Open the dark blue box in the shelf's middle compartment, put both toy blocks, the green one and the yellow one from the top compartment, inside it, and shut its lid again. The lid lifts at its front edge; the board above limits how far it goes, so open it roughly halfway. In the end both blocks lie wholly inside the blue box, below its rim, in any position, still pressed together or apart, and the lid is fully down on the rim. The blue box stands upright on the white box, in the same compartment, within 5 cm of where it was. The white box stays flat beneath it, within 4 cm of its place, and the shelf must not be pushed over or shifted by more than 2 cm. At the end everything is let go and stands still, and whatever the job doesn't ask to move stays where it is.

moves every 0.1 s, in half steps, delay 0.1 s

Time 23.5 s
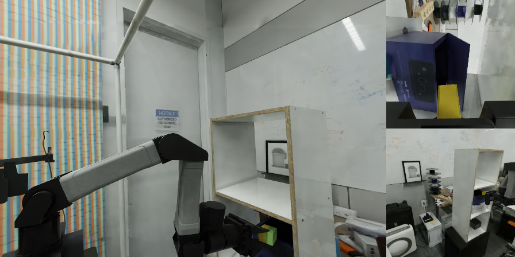C498 R552582373586518548514402512029

R502496500494500496490
R500498500494500498490
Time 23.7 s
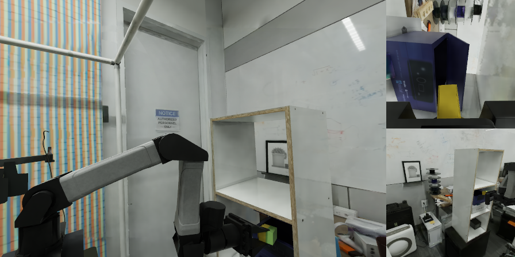C498 R552582373586517548513402512029

R502498500494500498490
hold
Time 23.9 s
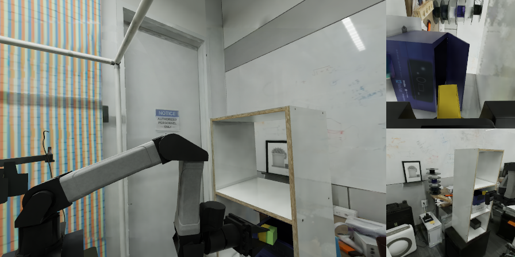C498 R552582373586517548512402513029

hold
hold
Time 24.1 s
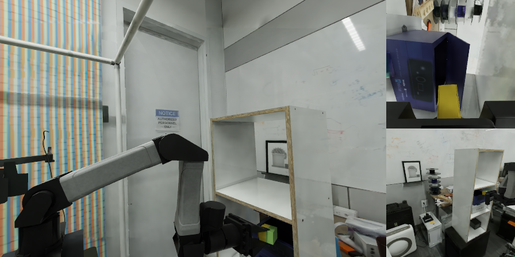C498 R552581373586517548511402514029

hold
hold
